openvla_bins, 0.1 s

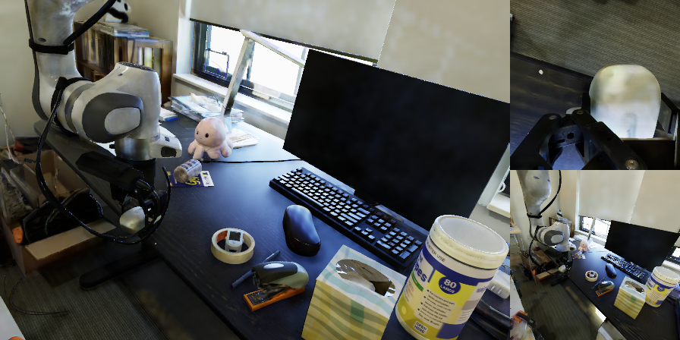R -268 116 765, -15 89 42, -89 -31 34, 63. Camera 483, 15 -89 -43

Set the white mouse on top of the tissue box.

133 122 122 128 128 128 69
